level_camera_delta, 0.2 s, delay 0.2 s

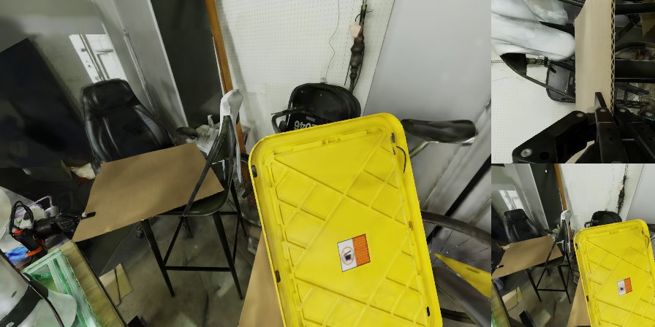R -668 578 529, 93 3 36, -1 100 -6, 2. Camera 544, -5 58 82, 100 8 0

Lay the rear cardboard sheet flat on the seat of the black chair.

R504513498501501500498
